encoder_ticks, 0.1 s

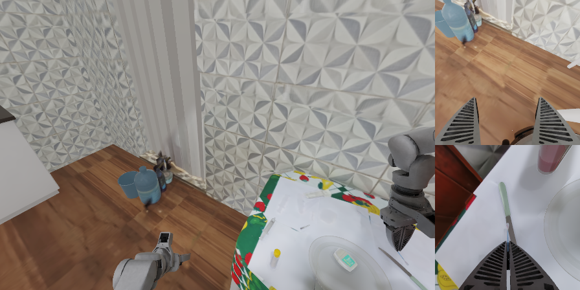R joints 56 -52 -158 -63 -77 60 -11, 376 -603 58, -20 -21 -96, -10 98 -19, 2. L joints 67 0 0 -102 0 54 -1, 442 218 -152, 51 -2 -86, -1 -100 2, 119. Base. Camera 47 23 692, 84 1 -54, 0 -100 0
2685,1456,256,1332,1177,2726,1924,2,2810,2046,2052,888,2043,2668,2042,119,0,0,2048

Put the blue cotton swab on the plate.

2676,1477,261,1337,1277,2770,1968,2,2810,2046,2052,888,2043,2668,2042,119,0,0,2048
